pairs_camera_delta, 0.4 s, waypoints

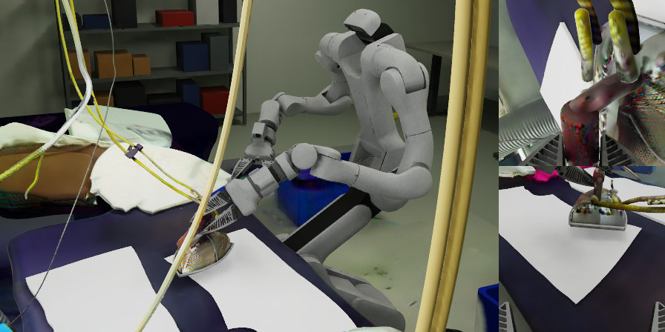R 3 63 1916, -23 76 -61, -97 -9 25, 118. L -135 158 1585, -83 55 -1, 55 83 6, 31. Camera 826, 0 -94 -34

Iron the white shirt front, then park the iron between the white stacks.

R: position x=+0 y=+0 z=+0 rotation rx=-0.1 ry=+0.0 rz=+0.1 grip=+1 | L: position x=-39 y=-31 z=+45 rotation rx=+0.5 ry=+7.8 rz=+4.1 grip=-31
